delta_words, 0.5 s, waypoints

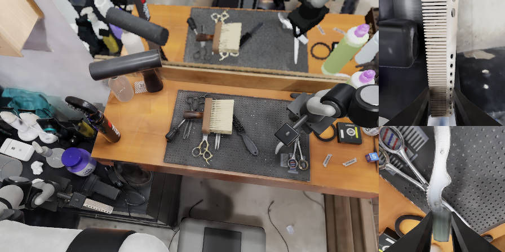R 262 666 274, 2 100 0, -64 2 77, 20. L -484 868 119, -3 100 0, -29 -1 -96, 27. Camera 726, -6 92 39, 100 7 0

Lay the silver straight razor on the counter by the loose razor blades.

R right 54 up 9 near 40 tipaway 1 cw 17 close 20 L down 19 away 1 tipleft 1 close 26
